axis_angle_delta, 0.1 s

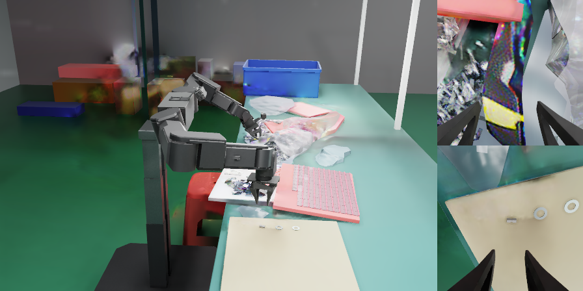R 470 -411 120, 0 0 -100, 97 -26 0, 35. L 463 539 29, 48 18 -86, 36 -93 1, 67. Base. Camera 419 -1745 811, -7 94 -34, 100 8 0

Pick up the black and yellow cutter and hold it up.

right position: 0.0 0.0 0.0; gripper: 3.6
left position: 0.0 0.0 -0.3; rotation: -0.62 0.57 -0.55 0.1; gripper: 6.7
base: 0.0 0.0 0.0
